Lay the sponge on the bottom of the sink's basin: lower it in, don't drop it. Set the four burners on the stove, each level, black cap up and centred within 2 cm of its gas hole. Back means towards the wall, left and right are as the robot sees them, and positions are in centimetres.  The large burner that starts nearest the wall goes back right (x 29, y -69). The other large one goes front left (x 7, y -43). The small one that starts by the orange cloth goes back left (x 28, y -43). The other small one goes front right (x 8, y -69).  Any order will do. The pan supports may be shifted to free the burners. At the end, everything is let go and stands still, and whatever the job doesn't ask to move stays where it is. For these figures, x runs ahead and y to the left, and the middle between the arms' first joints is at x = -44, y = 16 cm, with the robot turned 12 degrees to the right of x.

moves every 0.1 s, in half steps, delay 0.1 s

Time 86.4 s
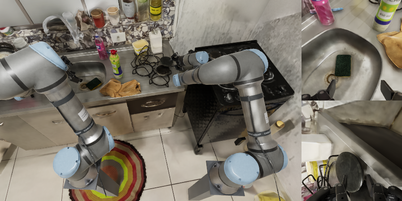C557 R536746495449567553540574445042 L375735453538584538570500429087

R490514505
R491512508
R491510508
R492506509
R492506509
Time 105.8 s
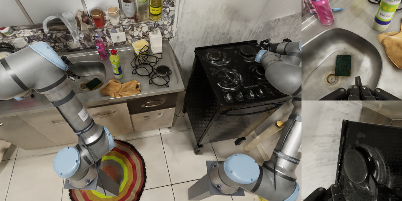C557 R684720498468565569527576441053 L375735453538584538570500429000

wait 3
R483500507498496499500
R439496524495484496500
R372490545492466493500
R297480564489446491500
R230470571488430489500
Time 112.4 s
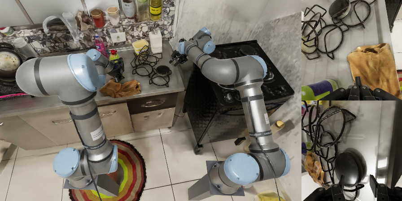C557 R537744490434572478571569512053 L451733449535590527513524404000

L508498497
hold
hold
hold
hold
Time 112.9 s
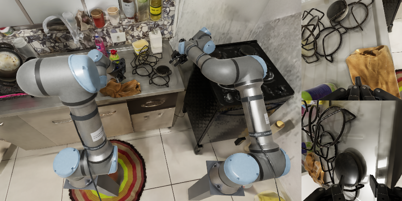C557 R537744490434572478571569512053 L453733448535590527512525404000

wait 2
L506502511
L525500535502504501500
L557502572502510504500
L599504609503516505500
L643508640506520508500
L687512660509524508500
L658512626508520507500
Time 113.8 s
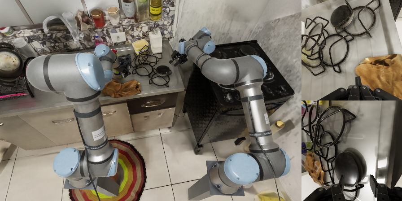C557 R537744490434572478571569512053 L463733460535590527505527404000

L686518624509520505500
L707522616509522505500
L732528609509524505500
L688524580507518504500
L685526565507518504500
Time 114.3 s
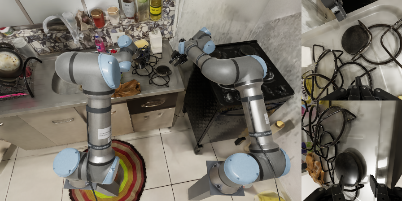C557 R537744490434572478571569512053 L492735479535590527493532405000

L666524548506514502500
L638522534506512502500
L598516522504508501500
L560512510
L533508505
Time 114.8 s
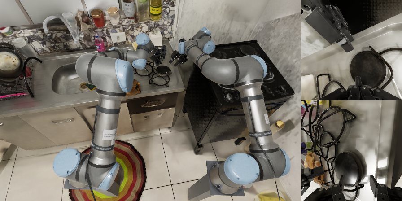C557 R537744490434572478571569512053 L514738487536589528486535407000

L516506503
L507506501
L504506501
L503504500
L500504500
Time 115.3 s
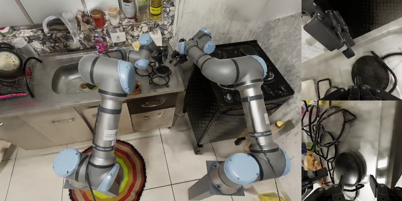C557 R537744490434572478571569512053 L518738487536589528485535408000

hold
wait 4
L497510500
L494520500
L492532501
L492538501
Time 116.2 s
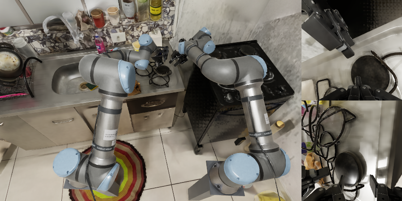C557 R537744490434572478571569512053 L518740487536589528485535408000

L493532499
L492532501
L492530501
L492528501
L490526502
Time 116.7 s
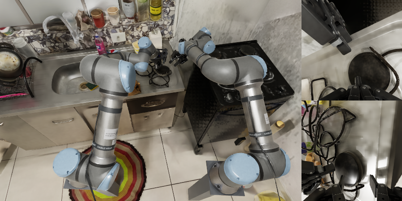C557 R537744490434572478571569512053 L517745487536589528485535408000

L489524504
L486520504
L485516505
L485514505
L485512505
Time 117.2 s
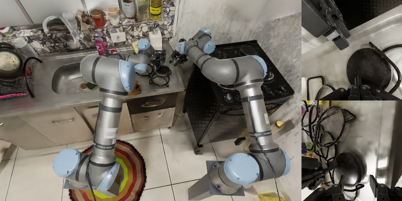C557 R537744490434572478571569512053 L515748488536589528485535408000

L488510505
L490508505
L492508503
L493508502
L493508502
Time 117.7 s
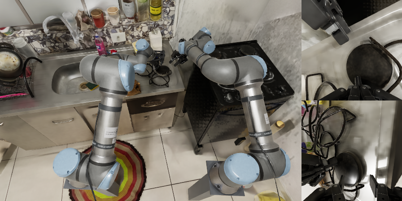C557 R537744490434572478571569512053 L513749489536589528485535407000

L496508502
L496508502
L497508500
L499506502
L497506500
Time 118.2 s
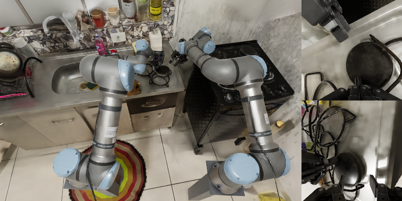C557 R537744490434572478571569512053 L512750489536589528485535408000

L497506500
L496506502
L496506502
L494506500
L493508502
L493508502
L493510502
L492510501
L492510501
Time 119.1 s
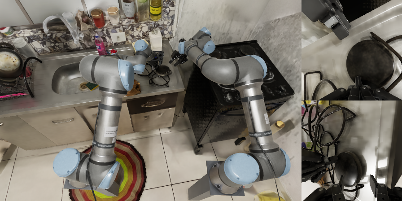C557 R537744490434572478571569512053 L511751490536589529485536408000

L493510499
L496510499
L497508497
L498508496
L498508496
L498508496
L498508496
L498508496
L498508496
L498508496
L498508496
L498508496
L498508496
R493504496497504500488 L498508496
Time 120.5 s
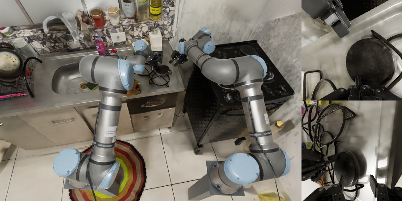C557 R537744490434572478571569512053 L510751490536589529485536408000

R487508491496506499488 L498508496
R481514488491508498488 L498508496
R478514486491510498490 L498508496
R481512488491508498500 L498508496
R482512487493508499500 L498508496
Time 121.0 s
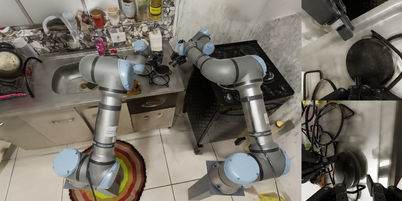C557 R535746489434572478572569508041 L510751490536589529485536408000

R484510488493506499500 L498508496
R484510488493506499500 L498508496
R484512491496504499500 L498508496
R484512491 L498508496
R485512492 L498508496
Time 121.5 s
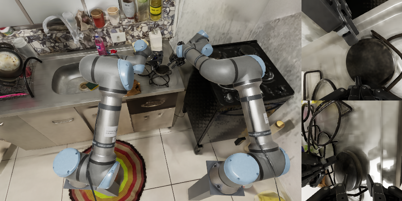C557 R533748487433571478573569503041 L510751490536589529485536408000

R488510495 L498508496
R490508496 L498508496
R490508496 L498508496
R490510496 L498508496
R490510496 L498508496
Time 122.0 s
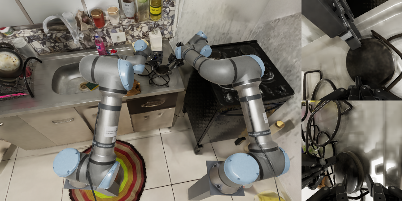C557 R531749487433571478573569502041 L510751490536589529485536408000

R493510496 L498508496
R493510496 L498508496
R494510495 L498508496
R493512496 L498508496
R493512496 L498508496
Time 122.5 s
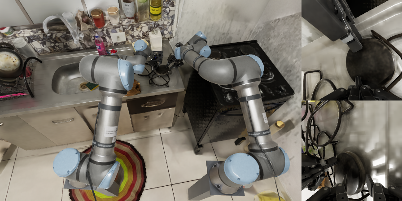C557 R530749486433571478573569503041 L510751490536589529485536408000

R493512496 L498508496
R493510496 L498508496
R493510496 L498508496
R493510496 L498508496
R493510496 L498508496
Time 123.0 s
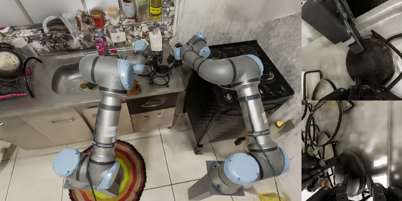C557 R529750486433571478573569503041 L510751490536589529485536408000

R493510496 L498508496
R493510496 L498508496
R494510495 L498508496
R495508496 L498508496
R498508496 L498508496
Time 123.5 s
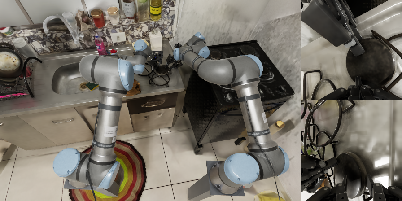C557 R528751486433571478573569503041 L510751490536589529486536408000

R498506496 L498508496
R500506497 L498508496
R500506497 L498508496
R498504499 L498508496
L498508496
L498508496
L498508496
L498508496
L498508496
L498508496
L498508496
L498508496
L498508496
R501504498498500499460 L498508496
R501504498498500499460 L498508496
R501504498498500499460 L498508496
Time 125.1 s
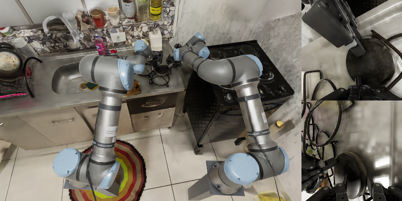C557 R527751486433571478573569502041 L510751490536589529485536408000

L498508496
R502494501500500500465 L501508496
R502494501500500500466 L501508496
R502494501500500500466 L501508496
R502494501 L500506497
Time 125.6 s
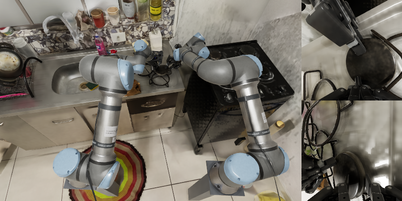C557 R528751485433571478573568502034 L510751490536589529486536408000

R502494501 L500506497
R502496501 L500506497
R502496501 L500506497
R502496501 L500506497
R502496501 L500506497
R502496501 L500506497
L500506497
L500506497
L500506497
L500506497
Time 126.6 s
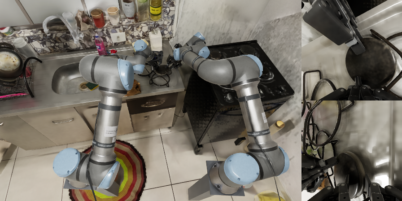C557 R528751486433571478573569502033 L510751490536589529486536408000

L500506497
L500506497
L500506497
L500506497
L500506497
L500506497
L501494496
L501484496
R502496504 L508474494
R505492507 L512464492
R508490509 L517460493
R511486512502500501490 L516458490
R514484515 L513456488
R512484516503500503469 L510454485
